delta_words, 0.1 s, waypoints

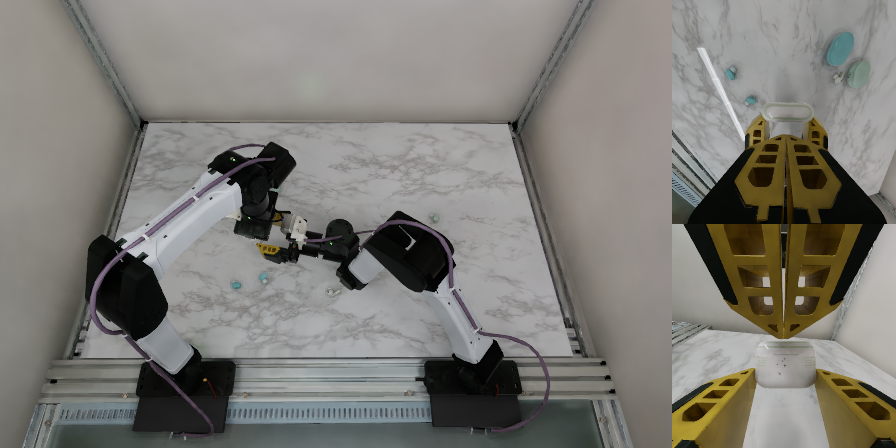R -155 841 464, -98 -8 20, 21 -19 96, 58. L -154 791 453, -8 98 20, 20 -18 96, 0. Camera 956, 1 86 50, 100 -1 0

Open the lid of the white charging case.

R tipaway 0 close 11 L right 8 down 26 away 5 cw 1 tipright 2 open 1
